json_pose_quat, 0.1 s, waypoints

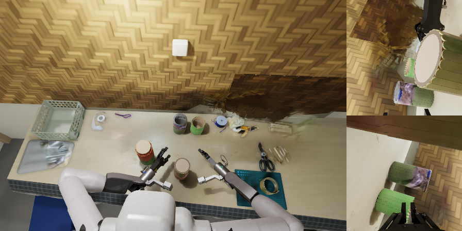R 429 -221 126, 74 61 -27, 9 31 95, 7. L 388 -18 186, 81 -58 -14, -28 -17 -94, 69. Camera 52 -47 1259, 48 0 -88, 3 -100 2
{"right": {"position": [0.429, -0.221, 0.126], "rotation": [0.306, 0.275, 0.749, 0.519], "gripper": 0.007}, "left": {"position": [0.388, -0.018, 0.186], "rotation": [0.207, -0.443, 0.611, -0.622], "gripper": 0.069}}

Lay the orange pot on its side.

{"right": {"position": [0.411, -0.217, 0.123], "rotation": [0.301, 0.283, 0.719, 0.559]}, "left": {"position": [0.375, -0.010, 0.174], "rotation": [0.233, -0.399, 0.624, -0.631], "gripper": 0.070}}
